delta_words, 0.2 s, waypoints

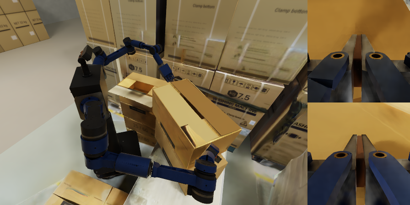R 294 655 384, 41 70 58, -57 70 -43, 0. L 169 657 969, 54 68 -49, 80 -26 54, 0. Camera 1150, 0 66 75, 100 0 0

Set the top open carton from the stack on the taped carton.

R right 4 down 2 near 11 cw 1 L right 3 down 1 near 15 cw 1 tipright 1
